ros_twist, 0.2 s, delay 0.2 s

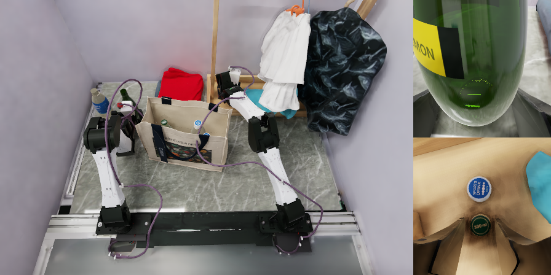R 631 -130 33, 75 -23 -62, -28 -96 1, 43. L 528 354 17, 99 9 -12, 9 -100 0, 86. Camera -175 13 970, 51 -2 -86, -1 -100 2

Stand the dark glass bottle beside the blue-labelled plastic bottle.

right_twist: {linear: {x: 0.001, y: 0.007, z: 0.116}, angular: {x: 0.05, y: -0.02, z: 0.06}}
right_gripper: {position: 0.043}
left_twist: {linear: {x: -0.062, y: -0.004, z: 0.035}, angular: {x: -0.03, y: 0.11, z: 0.00}}
left_gripper: {position: 0.086}
